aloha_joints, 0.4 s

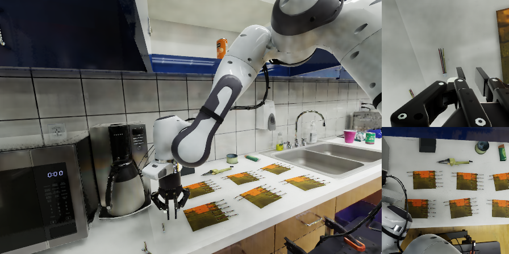R joints 8 33 31 -121 -31 147 -105, 442 366 50, 1 0 -100, -28 -96 -1, 20. Camera -46 487 424, 91 -39 -13, -40 -91 -5
[0.133, 0.568, 0.541, -2.113, -0.536, 2.559, -1.830, 0.23]

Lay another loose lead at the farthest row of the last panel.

[0.156, 0.609, 0.561, -2.063, -0.541, 2.523, -1.885, 0.23]
